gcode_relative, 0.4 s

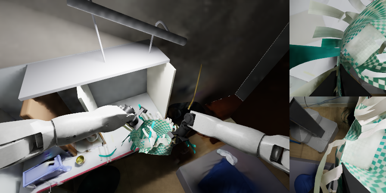R 480 -124 141, -37 43 -82, 87 47 -14, 13. L 578 100 204, 19 -22 -96, -67 -74 4, 6. Base. Camera 155 61 958, 67 -1 -74, -2 -100 0

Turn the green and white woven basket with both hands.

T1 G91 G1 X-26.4 Y5.0 Z3.2 A0.6 B-0.7 C-15.9 S0.0
T2 G91 G1 X29.7 Y-30.0 Z6.2 A0.5 B-0.7 C-16.2 S0.0
